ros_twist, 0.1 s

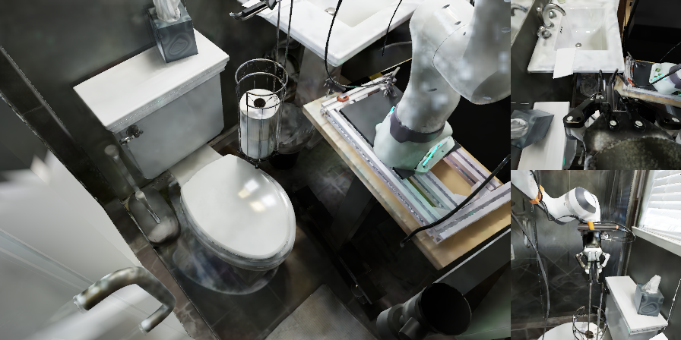R 209 -373 712, -61 -13 -78, -19 98 -1, 26. Camera 601 274 1161, -26 -46 -85, -87 48 0

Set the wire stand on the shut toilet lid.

twist: {linear: {x: 0.137, y: 0.044, z: -0.002}, angular: {x: -0.01, y: 0.00, z: 0.18}}
gripper: {position: 0.000}
